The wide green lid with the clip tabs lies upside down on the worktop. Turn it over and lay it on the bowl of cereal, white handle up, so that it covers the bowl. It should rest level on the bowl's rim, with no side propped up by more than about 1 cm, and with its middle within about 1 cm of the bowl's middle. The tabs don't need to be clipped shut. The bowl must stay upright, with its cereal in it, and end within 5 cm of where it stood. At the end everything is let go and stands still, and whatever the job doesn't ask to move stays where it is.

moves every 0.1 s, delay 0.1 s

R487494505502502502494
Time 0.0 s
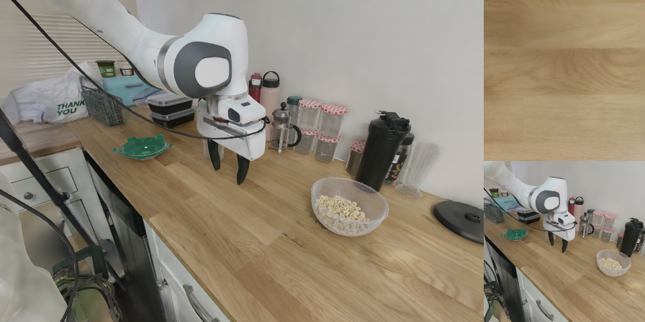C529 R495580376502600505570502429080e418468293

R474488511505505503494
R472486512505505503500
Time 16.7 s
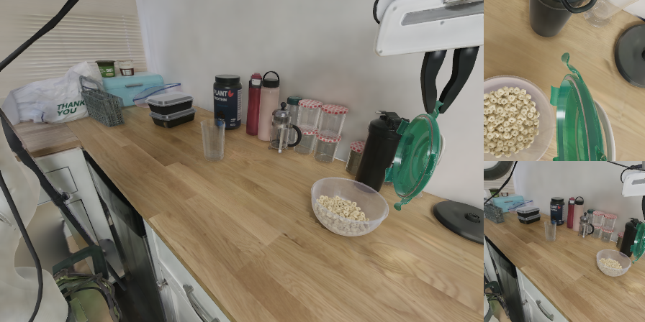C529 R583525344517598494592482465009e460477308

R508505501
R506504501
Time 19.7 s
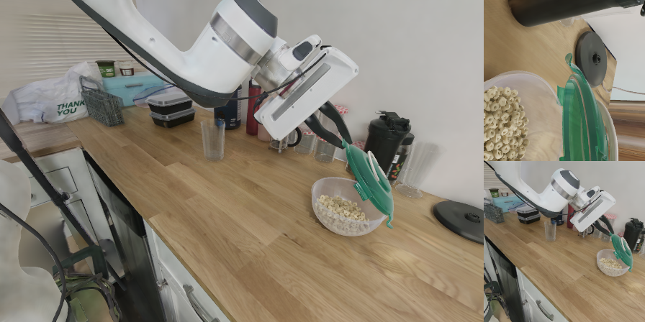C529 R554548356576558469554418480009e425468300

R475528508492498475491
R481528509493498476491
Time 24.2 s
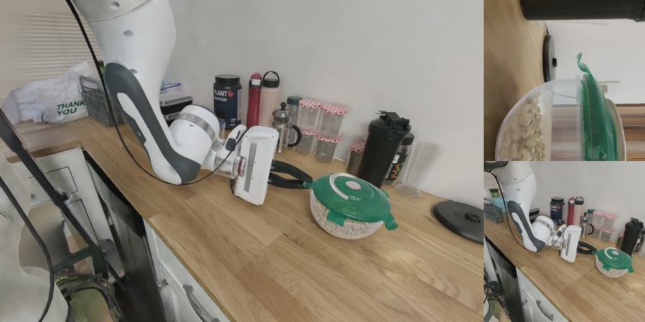C529 R543572358593509465509400497009e443473316

R499497498
R500497500
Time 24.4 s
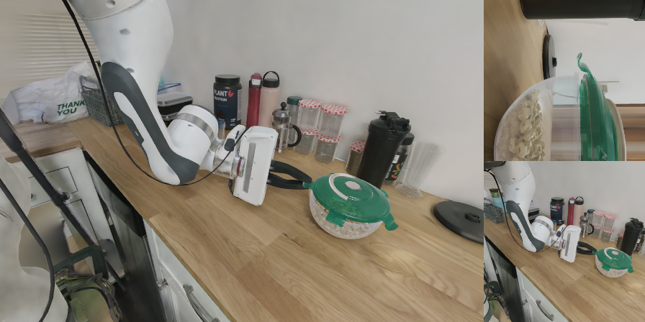C529 R542572358593509466509400497009e442472315

R501498500
hold
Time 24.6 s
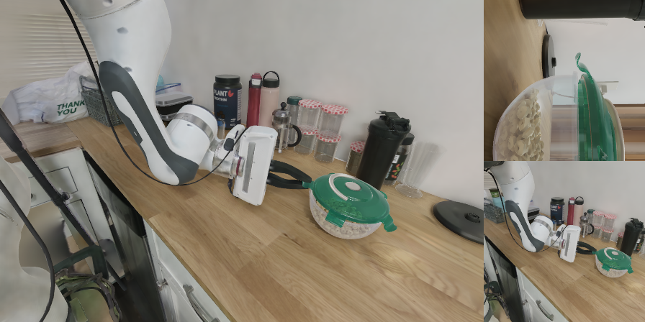C529 R542571358593509466508400497009e442472315

hold
hold
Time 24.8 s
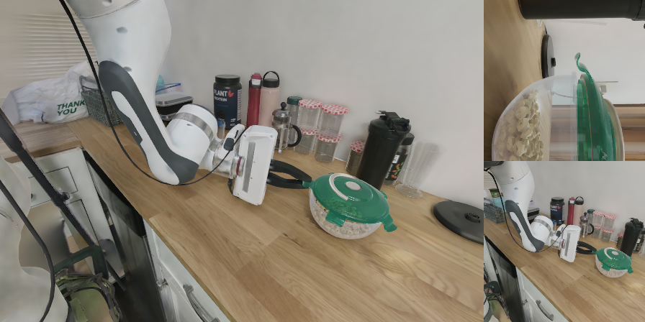C529 R542571358593509466508400497009e442472315

R501500501500501500536
R501500501500501500536
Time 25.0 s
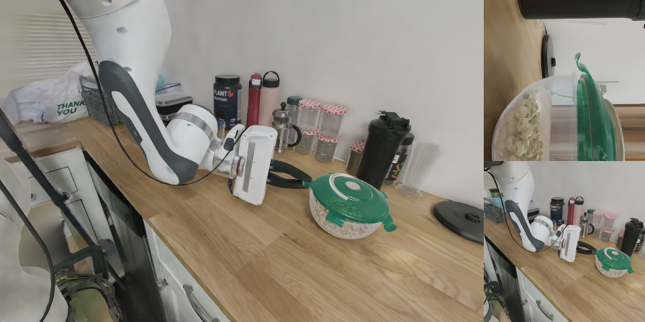C529 R542571358593509466508400497016e442472315

R501500501500501500527
R501500501500501500508
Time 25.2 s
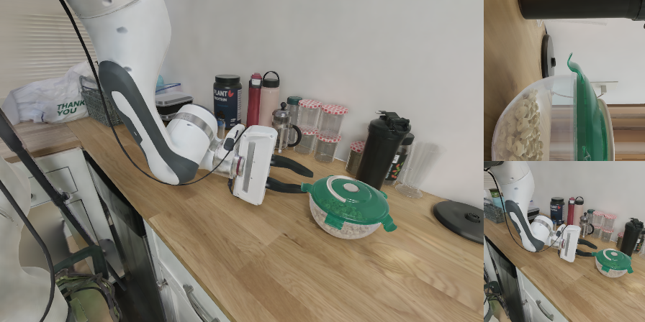C529 R542571358593509466508400497039e442472315

hold
hold
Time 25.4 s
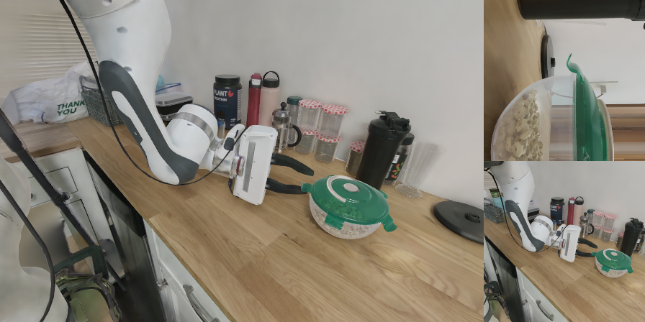C529 R542571358593509466508400497043e442472315

hold
R488501503
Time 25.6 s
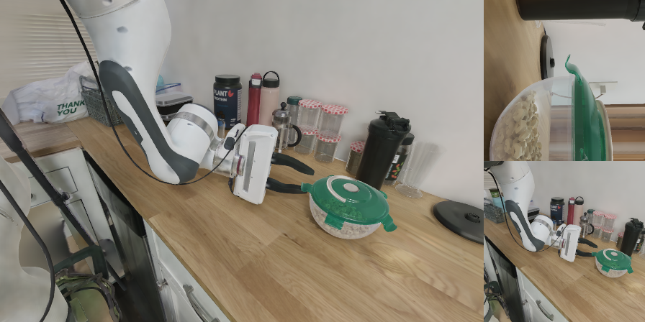C529 R542571358593509466508400497043e442472315

R477500507
R466494512501501505500
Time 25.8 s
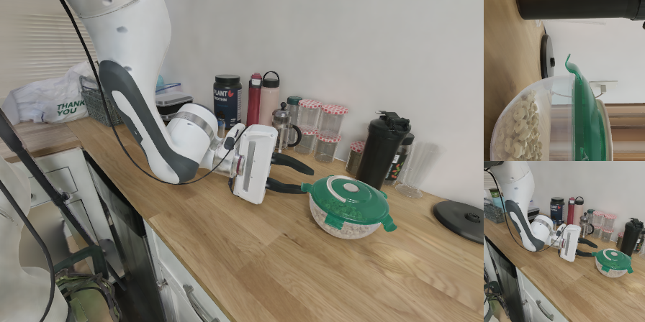C529 R541571358593509465509400496043e441472315

R459488516503500510500
R461477514504499516500
